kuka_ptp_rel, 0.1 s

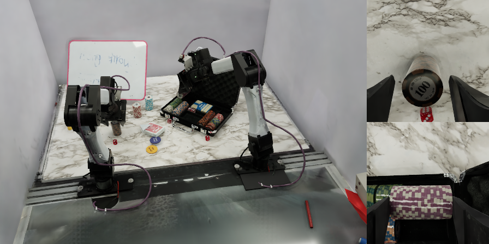R joints 19 116 82 -5 -23 -17, 486 -80 96, 56 61 -56, 72 -69 -3, 66. L joints -8 76 41 -17 1 0, 307 259 63, 59 -10 -80, -16 -99 1, 61. Camera -797 143 928, 77 -13 -63, -17 -99 0

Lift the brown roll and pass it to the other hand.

R: PTP_REL {A1 -0.04, A2 -0.08, A3 -0.27, A4 0.30, A5 0.01, A6 0.01}
R: GRIP(26.0)
L: PTP_REL {A1 0.00, A2 0.39, A3 -0.51, A4 0.89, A5 -0.01, A6 0.00}
L: GRIP(61.5)
